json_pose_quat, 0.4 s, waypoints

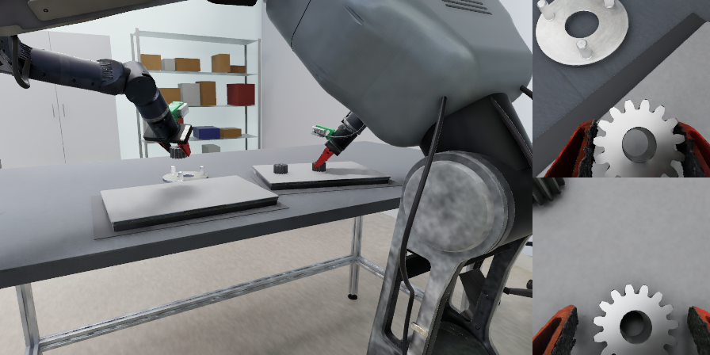R 339 -217 48, 48 42 -77, 66 -75 0, 62. L 358 216 113, 53 -47 -70, -70 -71 -5, 42. Camera -509 451 254, 85 -48 -23, -49 -87 0
{"right": {"position": [0.339, -0.217, 0.048], "rotation": [0.119, -0.879, -0.334, -0.319], "gripper": 0.062}, "left": {"position": [0.358, 0.216, 0.113], "rotation": [0.122, 0.850, -0.359, 0.365], "gripper": 0.042}}

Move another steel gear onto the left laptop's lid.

{"right": {"position": [0.339, -0.215, 0.044], "rotation": [0.122, -0.878, -0.334, -0.320], "gripper": 0.054}, "left": {"rotation": [0.123, 0.847, -0.362, 0.369], "gripper": 0.028}}
